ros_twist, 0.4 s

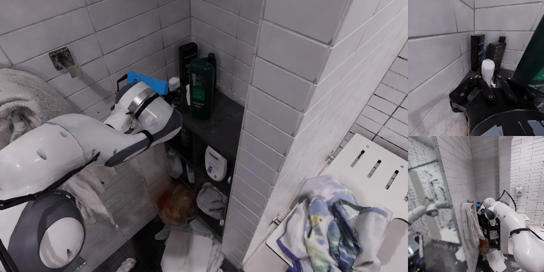R 947 -17 202, 95 -19 -26, -20 -98 0, 31. Camera 241 -296 824, 63 15 -76, 23 -97 0

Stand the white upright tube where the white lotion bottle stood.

twist: {linear: {x: -0.003, y: 0.001, z: 0.003}, angular: {x: 0.00, y: 0.00, z: 0.00}}
gripper: {position: 0.000}
